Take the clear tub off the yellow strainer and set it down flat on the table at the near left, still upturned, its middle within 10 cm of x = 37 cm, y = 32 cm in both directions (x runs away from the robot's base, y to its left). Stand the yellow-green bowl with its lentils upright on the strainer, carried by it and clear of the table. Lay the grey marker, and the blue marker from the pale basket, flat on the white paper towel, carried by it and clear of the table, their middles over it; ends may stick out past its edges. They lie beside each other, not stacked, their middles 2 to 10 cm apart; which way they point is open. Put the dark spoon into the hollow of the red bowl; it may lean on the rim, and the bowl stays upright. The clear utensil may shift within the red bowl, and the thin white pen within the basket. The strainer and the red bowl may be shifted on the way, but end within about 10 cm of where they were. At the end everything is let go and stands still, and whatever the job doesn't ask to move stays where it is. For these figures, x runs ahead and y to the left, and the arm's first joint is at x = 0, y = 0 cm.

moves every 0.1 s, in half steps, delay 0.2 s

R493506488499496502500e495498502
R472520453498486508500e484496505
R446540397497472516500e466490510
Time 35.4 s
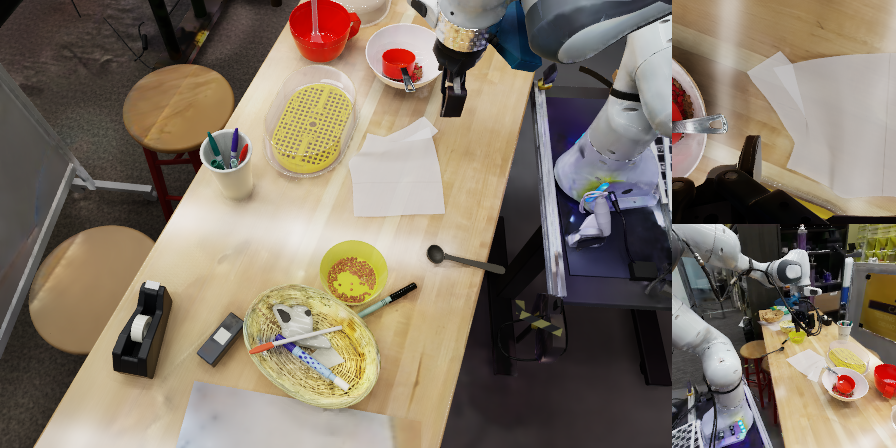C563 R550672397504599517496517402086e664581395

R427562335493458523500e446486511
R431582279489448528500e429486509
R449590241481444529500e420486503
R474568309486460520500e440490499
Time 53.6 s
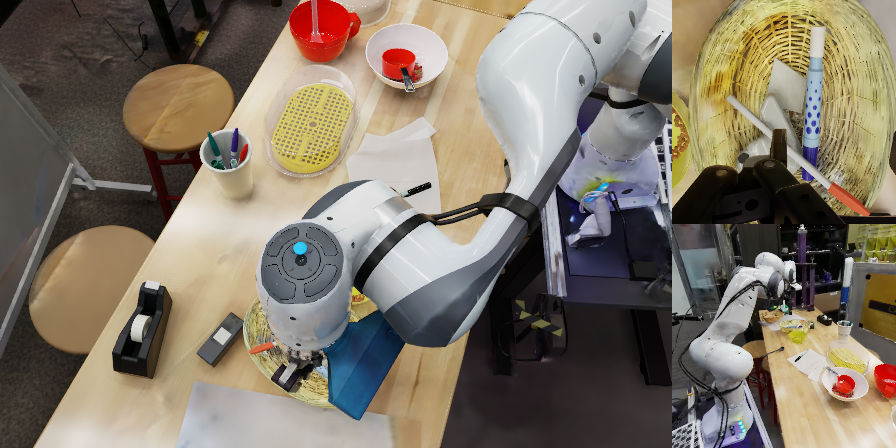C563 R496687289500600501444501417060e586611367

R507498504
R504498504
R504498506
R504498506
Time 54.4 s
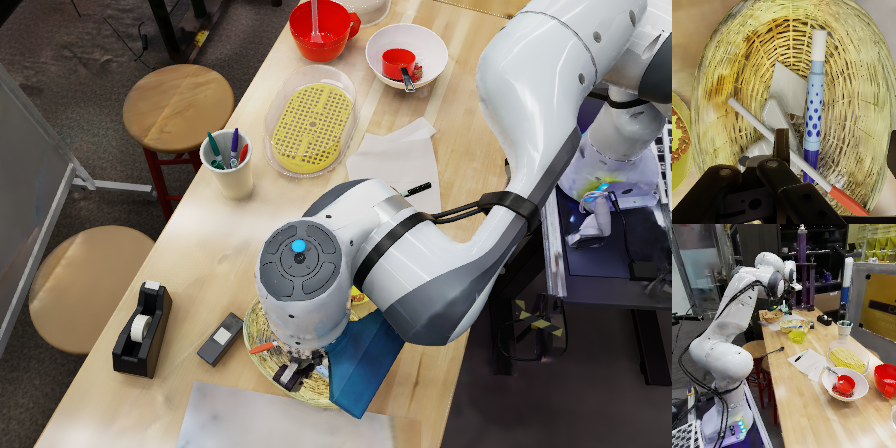C563 R497688289501600501444501417052e586610367

R490588497496502503493
R487586494
R487564491
R486556488496502504500
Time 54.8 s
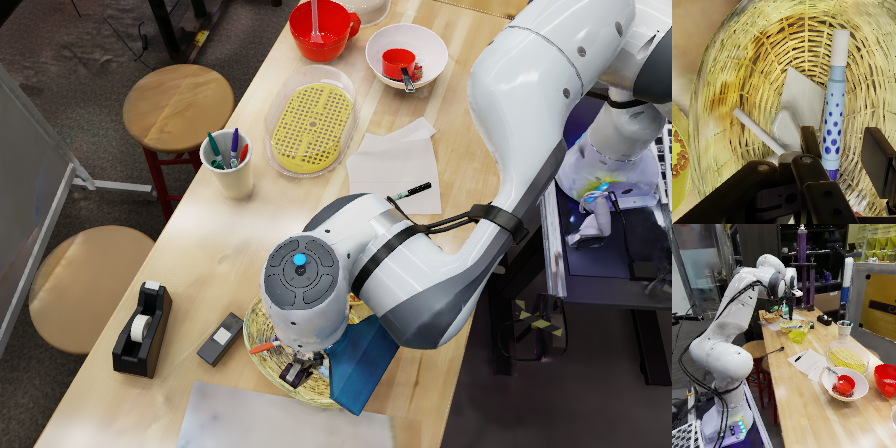C563 R497699292502600502444503417030e586611368

R487548487496502504500
R487544487497502505500
R488542488497502505500
R487540487497502505500
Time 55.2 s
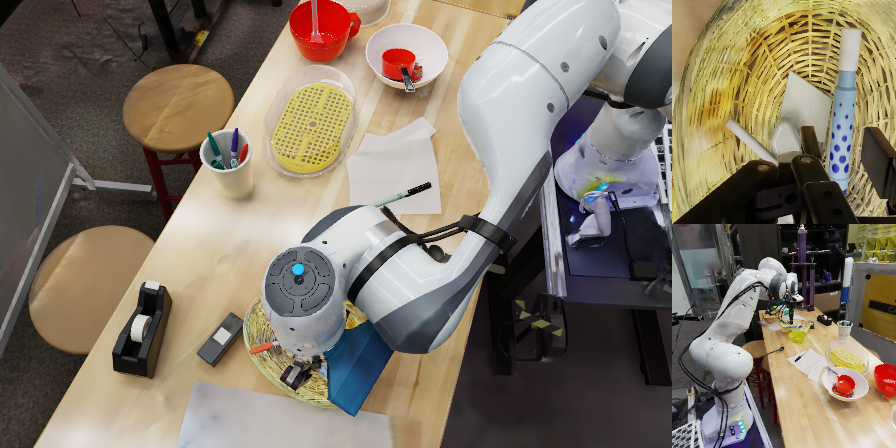C563 R497706292502600502444503417030e584613368

R487536487497502505500
R487534487497502505500
R487534487497502505500
R487534487497502505500
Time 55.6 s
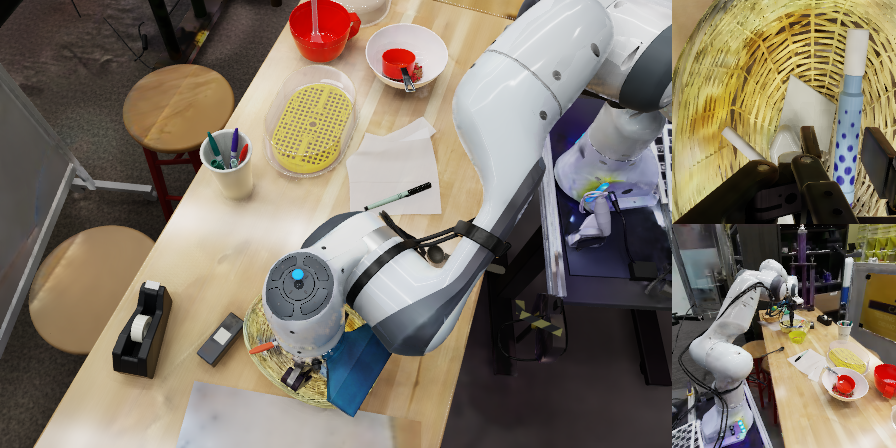C563 R497710292503600501443503418030e583614367

R487528487497502505500
R487522485497502505500
R487518485497502505500
R487514485497502505500
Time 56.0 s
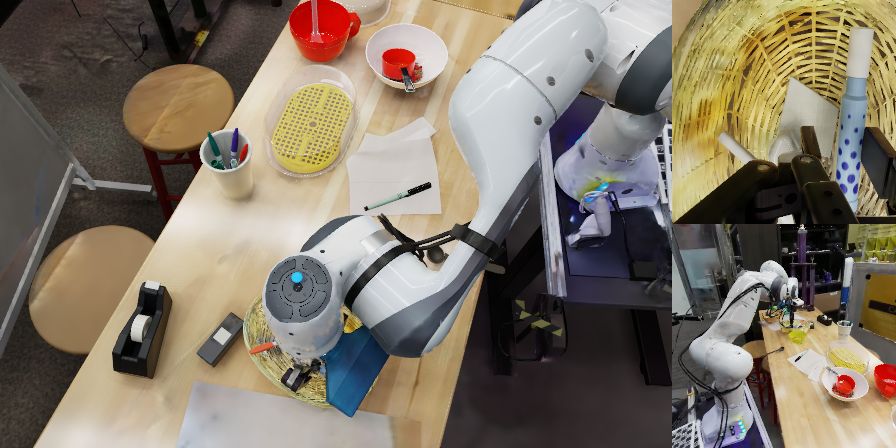C563 R497712293503600501443503418030e583615367

R487514485497502505500
R487514485497502505470
R490514488497502505470
R494510490500502504473
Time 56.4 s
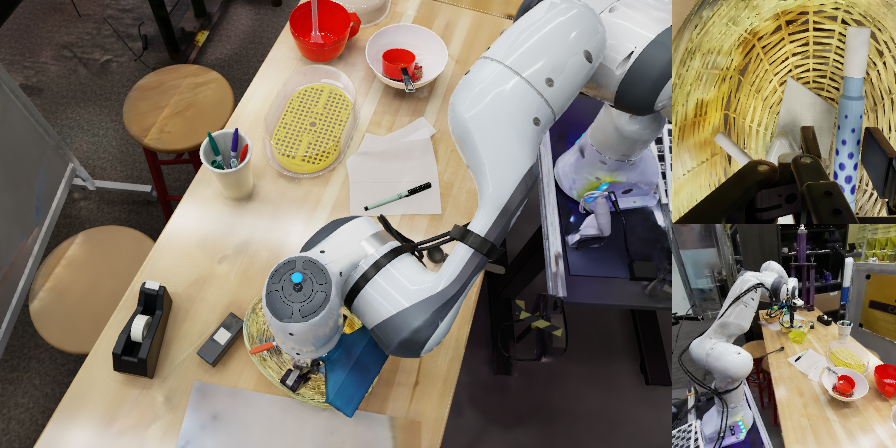C563 R496713292502600501443502418029e583615367

R496506494501500503482
R499504497501500503486
R499504497501500503486
R500504500502500501486
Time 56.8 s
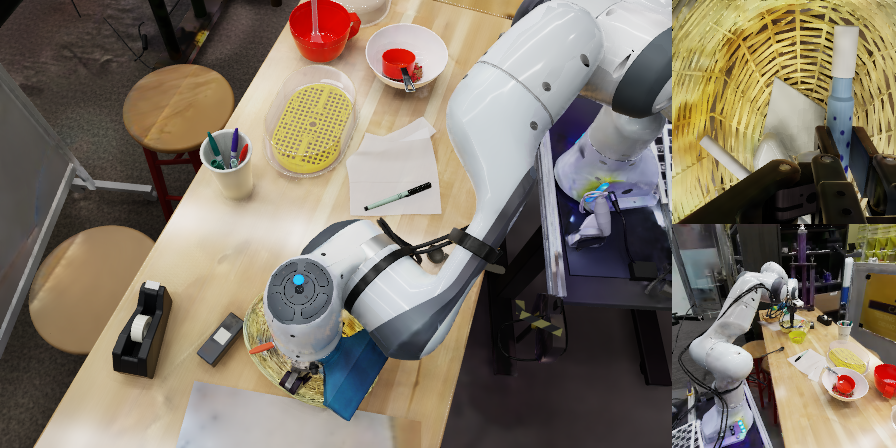C563 R495714291501600500443500418014e582616367

R502504501
R502504501
R502504501
R502504501
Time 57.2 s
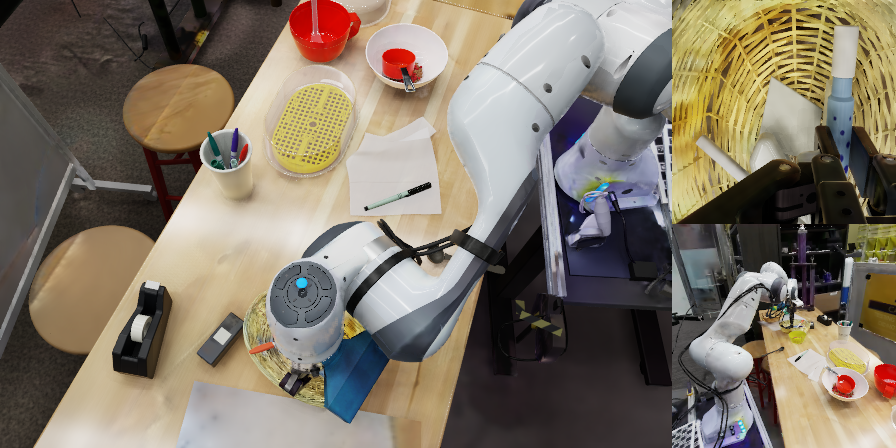C563 R495714291500600500443500418014e582616367

R502504501
R502504501
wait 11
R509490495491500487490
R516478490482500473490
R522466486473500460490
R525456481467498455490
R526440475463498453490
R528426467461496452490
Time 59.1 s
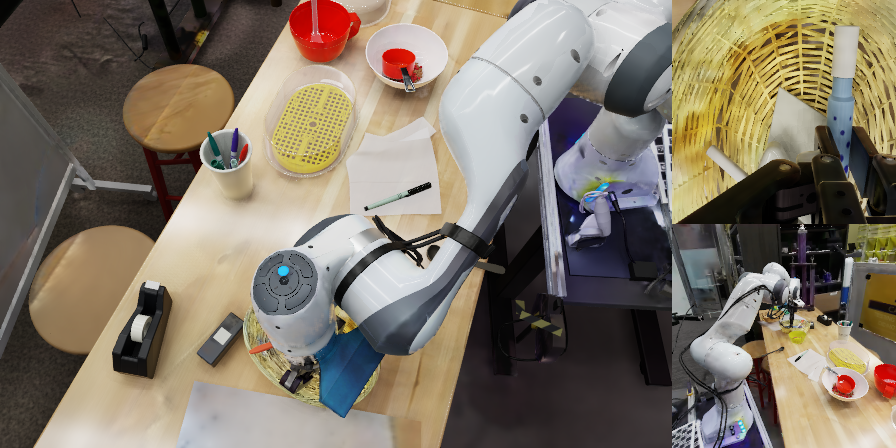C563 R497713291510599495441502419014e580617368

R535394470468496464490
R536364477476496477490
R538368510483494489490
R542382541488492496490
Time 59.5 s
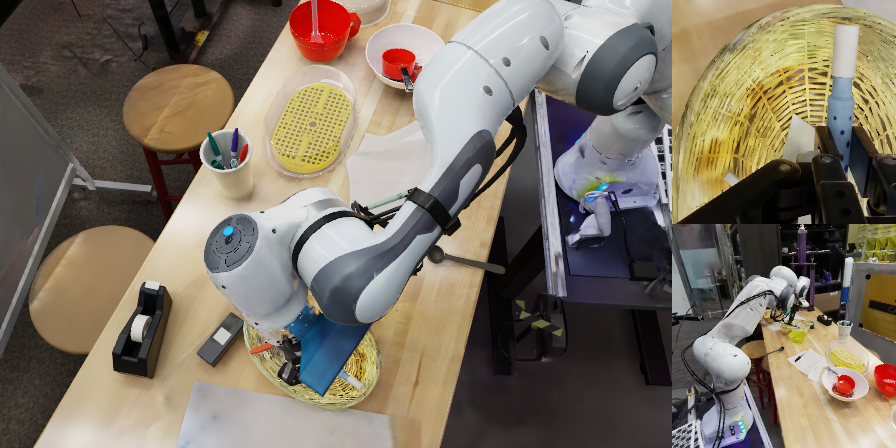C563 R502706289530594482441503419014e576621372

R546400569493492501490
R554428594496486503490
R558448604497480505490
R561462608497476510490
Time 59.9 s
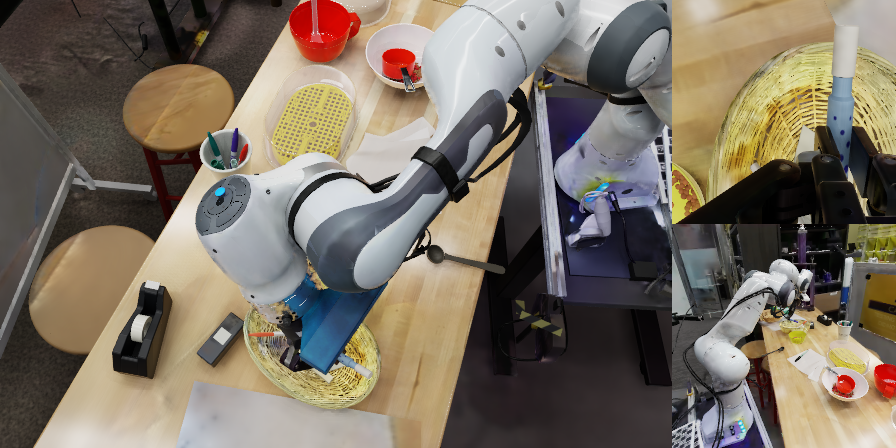C563 R504694292533592479443501418014e578615376

R550468580496482509490
R547476577495480511490
R545482580496476513490
R545488589494472517490
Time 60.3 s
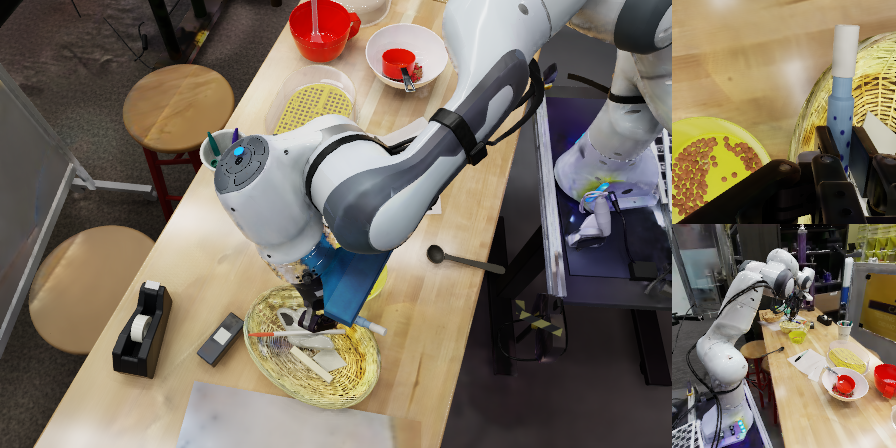C563 R509692306533593483451502413014e584605383

R544490600496468518490
R545490607497466521490
R544490606498466521490
R543490608497466523490
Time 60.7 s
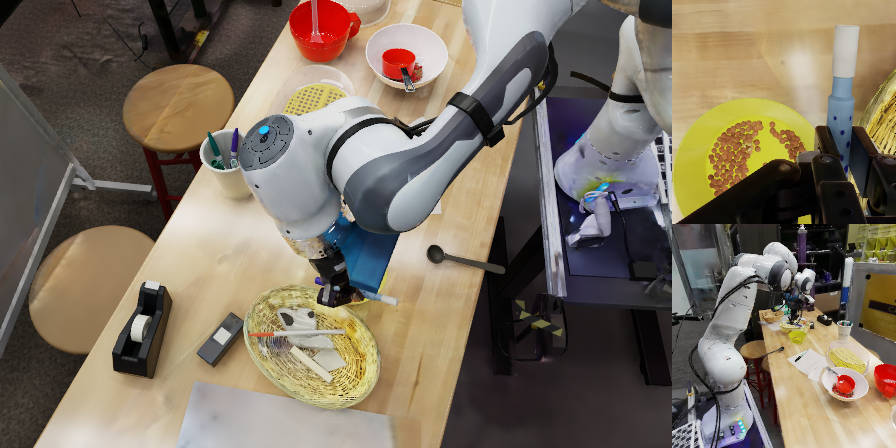C563 R514694317531594486463499407014e590598387

R542492610499466524490
R541492612499466524490
R540492613502466523490
R540492613502464523490
